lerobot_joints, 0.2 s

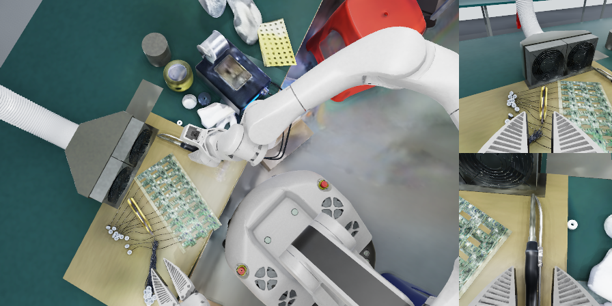R joints 33 -22 -112 -93 129 -22 -48, 547 50 35, 39 17 -91, 41 -91 0, 44. L joints 113 11 -34 -154 -29 36 -11, 361 337 146, 85 -8 -52, -9 -100 0, 30. Camera 333 120 1074, 12 -12 -98, -71 -70 0
{"right_j1.pos": 33.2, "right_j2.pos": -22.0, "right_j3.pos": -111.8, "right_j4.pos": -92.9, "right_j5.pos": 129.1, "right_j6.pos": -21.8, "right_j7.pos": -48.2, "right_grip.pos": 37, "left_j1.pos": 113.5, "left_j2.pos": 11.3, "left_j3.pos": -33.7, "left_j4.pos": -153.6, "left_j5.pos": -29.1, "left_j6.pos": 36.0, "left_j7.pos": -10.8, "left_grip.pos": 25}

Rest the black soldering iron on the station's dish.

{"right_j1.pos": 33.6, "right_j2.pos": -20.8, "right_j3.pos": -113.4, "right_j4.pos": -91.6, "right_j5.pos": 129.4, "right_j6.pos": -21.1, "right_j7.pos": -46.8, "right_grip.pos": 38, "left_j1.pos": 113.5, "left_j2.pos": 11.3, "left_j3.pos": -33.7, "left_j4.pos": -153.6, "left_j5.pos": -29.1, "left_j6.pos": 36.0, "left_j7.pos": -10.8, "left_grip.pos": 25}
